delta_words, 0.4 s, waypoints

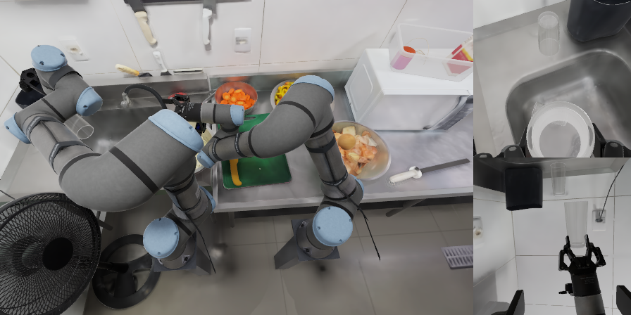R -303 662 603, -99 1 10, -10 0 -99, 88. L -650 656 578, -47 87 13, 26 0 97, 58. Camera 978, -1 86 51, 100 1 0

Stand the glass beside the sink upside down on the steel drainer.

R right 54 up 1 away 2 cw 3 close 1 L left 170 down 60 near 18 cw 6 tipleft 2 close 41
